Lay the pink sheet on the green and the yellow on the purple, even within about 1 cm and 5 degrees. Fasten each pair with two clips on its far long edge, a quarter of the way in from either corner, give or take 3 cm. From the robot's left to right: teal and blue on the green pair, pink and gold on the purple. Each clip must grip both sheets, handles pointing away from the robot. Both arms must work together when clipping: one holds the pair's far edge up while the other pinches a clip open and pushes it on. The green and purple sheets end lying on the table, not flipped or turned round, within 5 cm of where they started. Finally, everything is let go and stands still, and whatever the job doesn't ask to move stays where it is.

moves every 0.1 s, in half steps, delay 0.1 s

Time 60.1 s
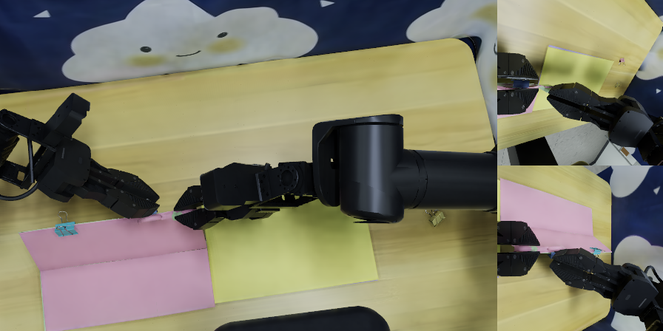C578 R473727281430570488483500599009e600683278 L462727284576560475514447416014e389635240

L500512491
L499510493
L500500500
hold
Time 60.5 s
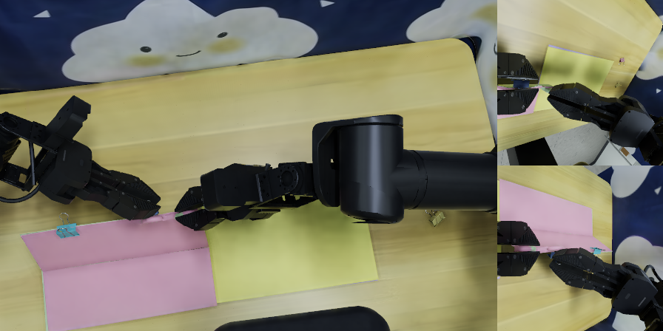C578 R473728281430571488483501599009e600683278 L462728283576560475514448416014e389636240

hold
hold
hold
L500502500500500500526
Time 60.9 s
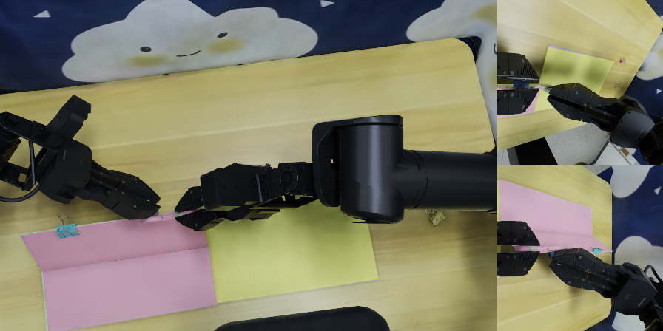C578 R473728281430570488483501599009e600683278 L462728283576560475514447416014e389636240

L500500500501500498526
L501500498501500498521
R500502504 L502498496500500500509
R500504504 L499492502
